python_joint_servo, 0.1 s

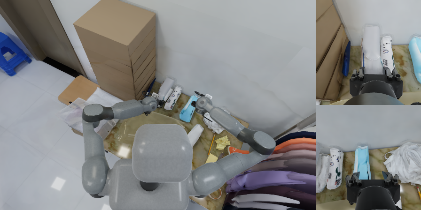R joints 21 25 -65 101 144 -10 62, 563 -338 165, 44 -10 -89, -49 -86 -14, 77. L joints -19 -72 75 -78 -108 23 -39, 652 -59 133, 63 -26 -73, -44 -90 -6, 56. Camera -103 -16 1359, 50 -2 -87, 0 -100 2
right.servo_j([0.359, 0.436, -1.140, 1.766, 2.512, -0.176, 1.088])
right.gripper.move(0.077)
left.servo_j([-0.327, -1.261, 1.309, -1.353, -1.878, 0.398, -0.685])
left.gripper.move(0.056)

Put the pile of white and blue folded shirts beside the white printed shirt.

left.servo_j([-0.315, -1.312, 1.306, -1.360, -1.886, 0.391, -0.723])
left.gripper.move(0.015)
